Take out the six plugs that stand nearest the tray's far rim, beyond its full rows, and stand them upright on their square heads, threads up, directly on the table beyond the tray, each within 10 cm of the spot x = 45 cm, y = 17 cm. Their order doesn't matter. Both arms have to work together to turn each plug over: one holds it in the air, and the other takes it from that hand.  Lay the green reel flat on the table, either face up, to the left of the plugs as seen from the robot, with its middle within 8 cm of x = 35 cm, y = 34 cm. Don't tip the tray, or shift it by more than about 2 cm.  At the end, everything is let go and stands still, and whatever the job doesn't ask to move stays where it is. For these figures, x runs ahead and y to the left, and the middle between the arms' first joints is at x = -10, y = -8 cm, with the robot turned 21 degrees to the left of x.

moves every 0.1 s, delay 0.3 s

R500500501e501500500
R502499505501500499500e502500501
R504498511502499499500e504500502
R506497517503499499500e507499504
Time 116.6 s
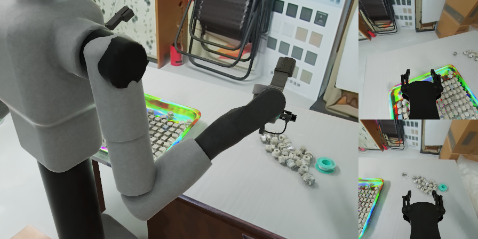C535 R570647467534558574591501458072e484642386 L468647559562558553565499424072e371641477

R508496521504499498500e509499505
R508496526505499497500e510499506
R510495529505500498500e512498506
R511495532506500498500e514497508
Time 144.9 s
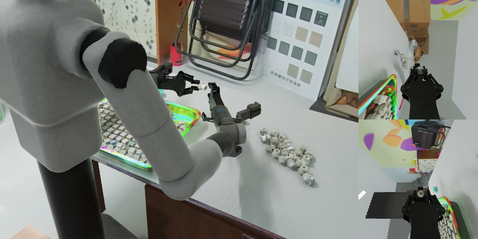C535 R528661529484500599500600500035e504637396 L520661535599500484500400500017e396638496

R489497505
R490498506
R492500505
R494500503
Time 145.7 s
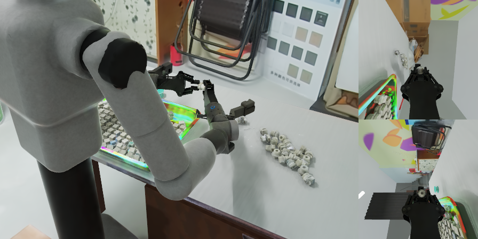C535 R524661532485500599500600500025e501638397 L520661535599500484500400500017e396638496

R499500500501500500492
R499500500500500501492
L500501501500500500514
L499501502500500500510
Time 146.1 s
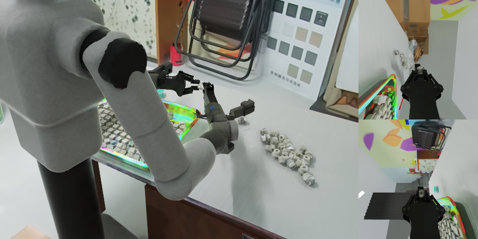C535 R524661532485500599501600500018e501638397 L520661535599499484499400500017e396638496

R503499498 L495500505500500500507e494498507
R507500496 L492498508e492497508
R513503501497500495490 L489499507505502503500
R517505507495499491490 L489499506508503505500
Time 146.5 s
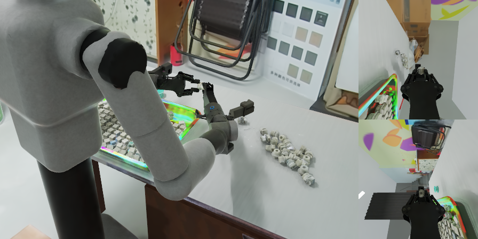C535 R523661532485500599500600500018e502638397 L519662536599500484500400501026e395638497

R516505512492498487490 L488499502512504507500
R514507513490498484490 L487502498514505509500
R513505514490498483490 L488501494515506508500
R512506514490498483490 L489502492515506508500
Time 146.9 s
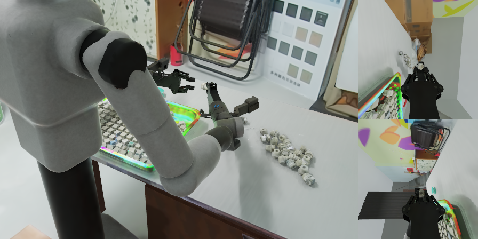C535 R528663534483509598512599493018e505636400 L514663539598510481508401489026e390637500

R512505514490497483490 L490502489514506509500
R512506514489497483490 L490502488514506509500
R512506514489498483490 L491502488514506509500e485493509
R510506515490498484490 L491502487514506509500e486493510
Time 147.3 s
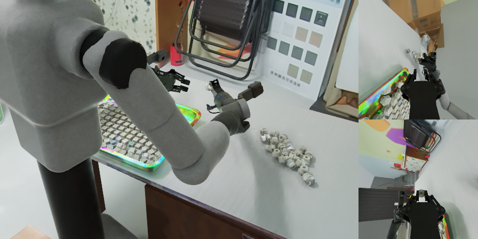C535 R532665540484527595536591481018e511632405 L509664537594528478520408467026e384635503

R508508515490497484490 L492501487515506509500
R509509513490497483490 L494501487515506508500
R509511512490497483490 L493502486514506508500
R508513511490497484490 L493503486514506509500
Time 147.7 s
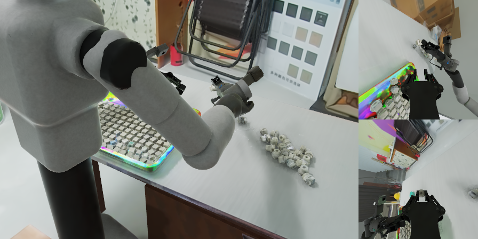C535 R536669546489544589558575470018e515627413 L505666533586546479529420447026e379633505

R507514509489498484490 L493503486514506509500e495492511
R506515508489498483490 L494503486514506509500e496491513
R505516507490497483490 L494503488515507509500
R505517505490497484490 L495503487514507508500
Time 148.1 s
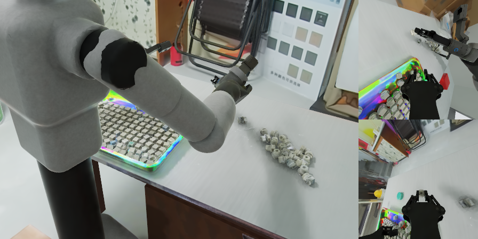C535 R539674550499559581576553462018e517623421 L502669528578561484535438430026e377632507

R505518503489498484490 L495505488514506508500
R503518502489498483490 L495506488514506509500
R502518501490497483490 L497506489514506509500e507492513
R502516500491497485490 L500506491512506507500e507489516
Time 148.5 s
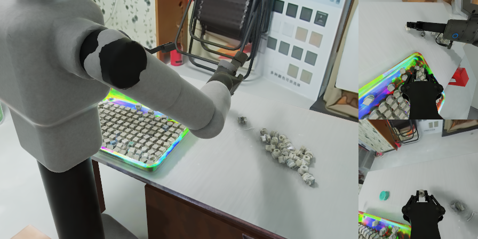C535 R540682553511569571587527460018e516619428 L499672525567574494536460416026e377629511

R502510499494499490490 L499505495509505505500
R502508500497500495490 L500505497508504505500
R503508499 L501505497508503505500
R502507499499500499490 L502504496506503504500e508491512
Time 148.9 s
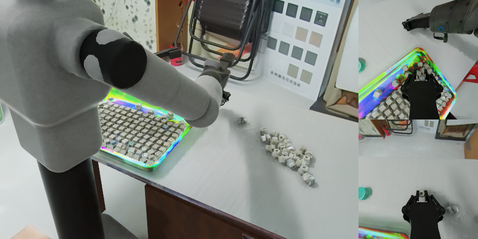C535 R540688553523574564592504462018e513617434 L497675522558582503534479408026e380628514

R502506500 L501504497505503503500e506487515
R502504500499500499490 L500503502505502502500
R503503500 L500504500505502503500
R502503500 L500505500506503505500
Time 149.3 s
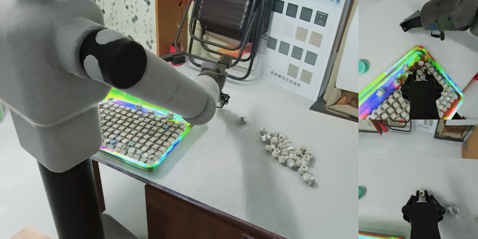C535 R540691553524574562592502462018e512617436 L497677521553585509531491406026e383626516

R502503500 L502503498505503504500e510491510
R502501500500500499514 L502501499503501501500e506488513
R502498500500500499512e505496500
R502498499500501499508e506496499
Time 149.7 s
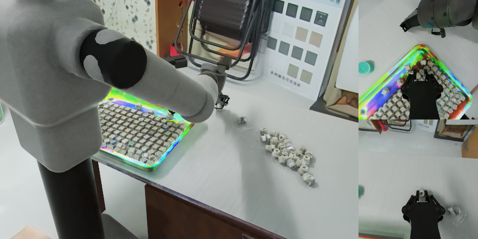C535 R540692553524575562593501462018e511616437 L497679521549586514529499404026e385624518

R505498499
R503499500
R503499500
R502499500
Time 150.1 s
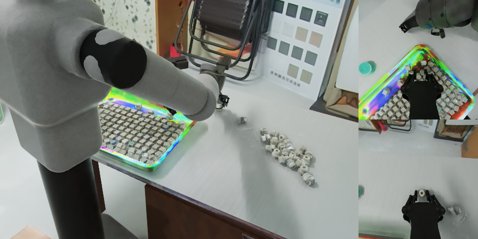C535 R540692553525575562593500462029e512616437 L497679521548586515529501404026e386622520

R502500500
hold
hold
hold
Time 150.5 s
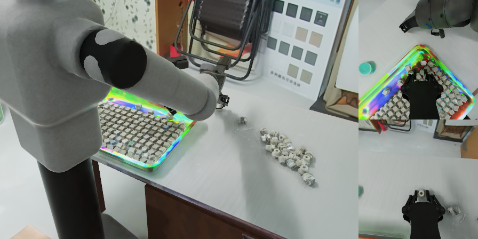C535 R541692553526574562592500462029e512615437 L497679521548586515529500404026e386622521

hold
R499493500 L500500500500500500494
R500486500 L500500500500500500494
R501476500503500504500
R501470500505501508500 Le502491509
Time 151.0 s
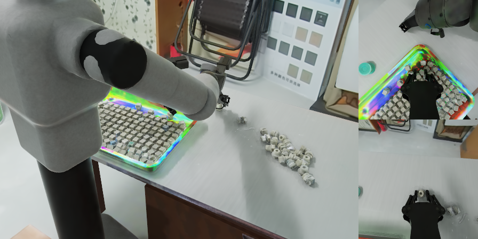C535 R541691553526574562592500462029e513615436 L497679521548586515529500404025e386622521

R502471498506502509506 L509500499500499500500e511493507
R499474496506502509506 L517500501501497501500
R500483494505502509500 L519505496499496500500
R500488496506502509500 L518509497499496500500
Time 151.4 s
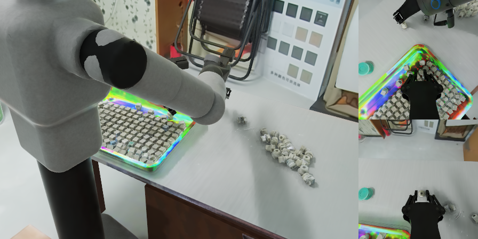C535 R540680553519573566591511461031e517615432 L498679521548586515529501404021e388621521

R499492495506502509500 L512516499500496500500
R500492494505502509500 L507520499500496500500e509501498
R500492493505501509500 L501521499500496501500e505501498
R500492493506501509500 L500518500500497501500
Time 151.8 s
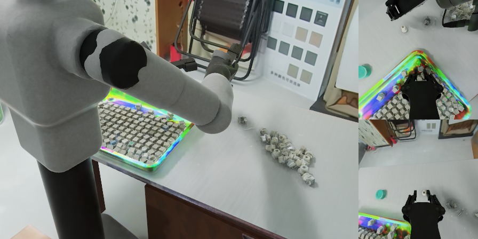C535 R540674551512569571588526460034e520617426 L506682520548586518534500406021e394623520

R500494492506502509500 L499513500
R499494492505502509500 L498510499499498500500
R499494491505502509500 L499505499500498500488
R499495491506502509500 L499503499500499500488
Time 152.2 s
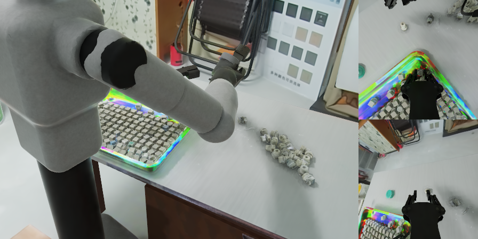C535 R539671549504564576583541461034e521619420 L506688520546586519538501407021e396624518

R500496490506502509500 L500502500500500500493
R499497490505502509500 L499502500500500500493
R500496490505502508500 L499502501500500500493
R499497490506502509500 L499502501
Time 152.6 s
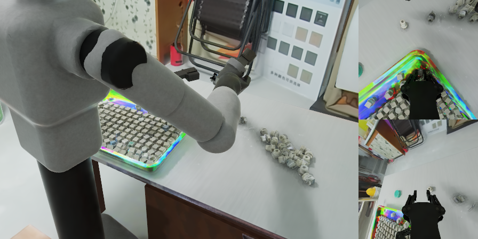C535 R538669546497558581575555463034e521622414 L506689520547586520539500408017e396624518

R500498489506502509500 L499495500
R499498489505502509500 L499488500
R499498489505502509500 L501475501496499497490
R499498490506502509500 L503467502492497494490
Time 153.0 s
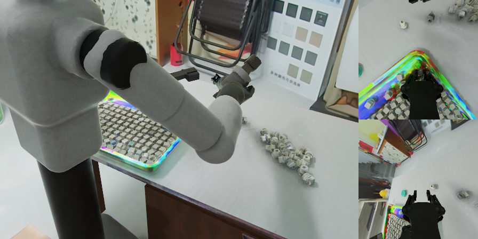C535 R537667542492551586566567467034e521624408 L506689520546586520539501408017e396624518

R500499489505502509500 L504468506489496490490
R500498489505502509500 L506473506486496488490
R500497489505502508500 L503481508485495489490
R499498489505502508500 L504485508485495489490
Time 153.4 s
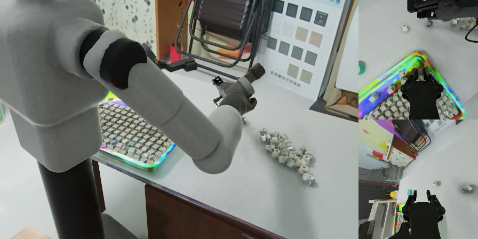C535 R536666538488542590555578471034e519627403 L507678520553584512541487410017e392623520

R499498490506501509500 L503488508485495489490e483504496
R499499489506501509500 L503490510485494489490e484505494
R500500488505502509500 L504492511484494489490
R499500489504502509500 L504492512485495489490
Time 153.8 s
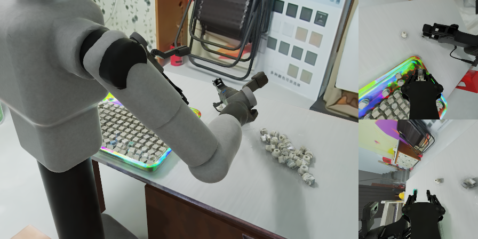C535 R535664535484532593544587477034e517628399 L508671522566575497542461418017e385622521

R498499490505502509500 L504494514485494489490
R497498490505502509500 L504495513485494489490
R497499490505502509500 L505496514485495490490
R496497491506502509500 L505496514485495490490
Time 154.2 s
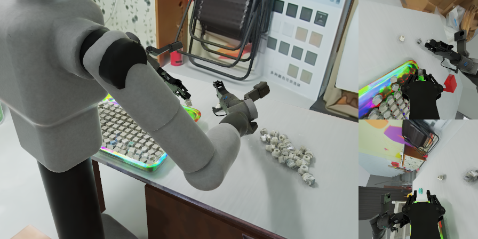C535 R534663531483523596531594483034e515630395 L511667526578561487538436433017e381623519

R494499493505502509500 L506495514485495489490
R491499496505501509500 L506496512484495489490
R491499501505501509500 L507496513484494489490
R493501504505502509500 L507496513485494489490
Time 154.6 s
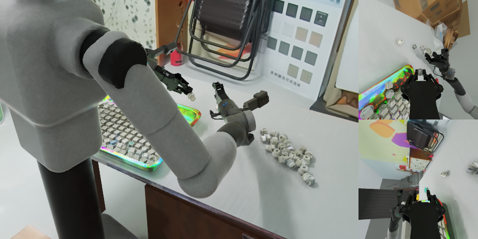C535 R532662528483513598518598490034e512632393 L513665531588544480530418451017e380625517

R493501504505502509500 L508497512485495489490
R495502503505502508500 L508497510486495490490e515510489
R498502501503501506500 L506498507491497494490e511508491
R500502500 L506498504492497495490
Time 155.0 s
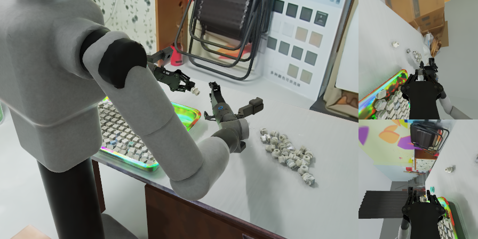C535 R528661529484503599505600498034e509634394 L516663536595523479517405473017e383627514

L506498503492497494490
L506498501492498494490
L506499501493498495490
L506497500493497495490
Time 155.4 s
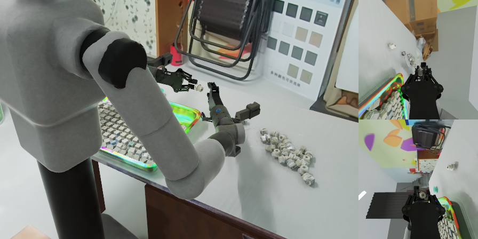C535 R527661530485500599500600500034e507635395 L518662537597512481509401487017e387630511

L506497499493497494490
L504500498494498495490
L502501499497499498490
hold
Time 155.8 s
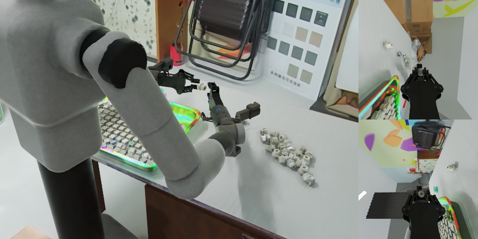C535 R528661529485499599500600501034e507635395 L520661537599502483502400497017e390631509

hold
hold
R496500502
R492500504
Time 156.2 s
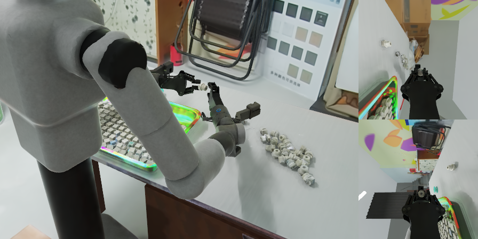C535 R528661529485499599500600501034e507635395 L521662537599500484500400500017e392632508

R490499506
R490500507
R491500506
R494500504
R497499502500501499476
